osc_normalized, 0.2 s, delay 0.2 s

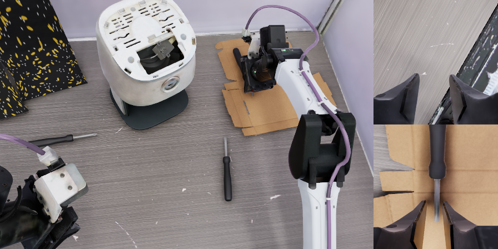R 578 -258 19, 47 11 -88, 22 -97 -1, 20. L 149 155 259, 42 -61 -68, -82 -57 1, 41. Camera -2 2 866, 47 -7 -88, -3 -100 7

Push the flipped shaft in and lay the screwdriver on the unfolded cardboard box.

[-0.076, 0.002, 0.168, 0.040, -0.018, -0.020, 0.53, 0.169, 0.053, -0.060, -0.017, -0.112, -0.204, 0.08]
